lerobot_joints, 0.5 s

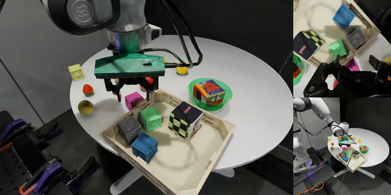R joints -25 11 5 -140 0 152 -60, 463 -163 130, 2 1 -100, -65 76 -1, 80. Camera 210 -436 461, 56 50 -66, 64 -77 -2
{"j1.pos": -24.7, "j2.pos": 10.9, "j3.pos": 4.8, "j4.pos": -140.2, "j5.pos": -0.3, "j6.pos": 151.8, "j7.pos": -60.2, "grip.pos": 90}

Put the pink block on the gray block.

{"j1.pos": -22.6, "j2.pos": 16.5, "j3.pos": 8.9, "j4.pos": -133.3, "j5.pos": -4.4, "j6.pos": 148.9, "j7.pos": -72.6, "grip.pos": 90}
